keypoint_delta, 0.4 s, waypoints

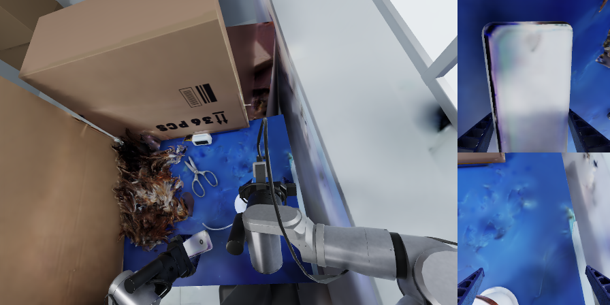R -41 668 157, 0 76 65, 100 0 0, 103. L -338 782 -54, 12 93 34, -40 -27 88, 72. Camera 850, -23 90 36, 97 25 0

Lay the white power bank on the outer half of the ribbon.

R499501499498499502507498499 L516500515531511464480491530
